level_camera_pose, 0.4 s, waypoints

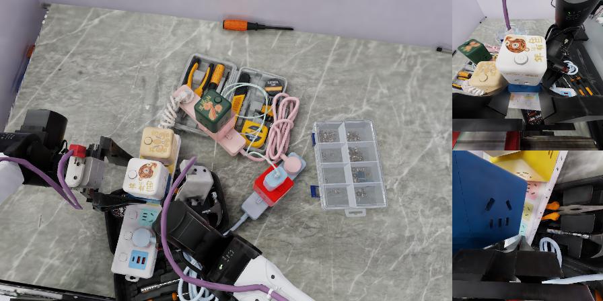R -138 708 73, -58 67 46, 79 61 12, 0. L -156 632 138, 97 22 -7, -8 3 -100, 60. Camera 787, 0 95 30, 100 0 0
R466677268442567546579561512000 L461658285597522493492503400060

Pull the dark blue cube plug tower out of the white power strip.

R470683267447573544583555510000 L461657285597521492492503400044
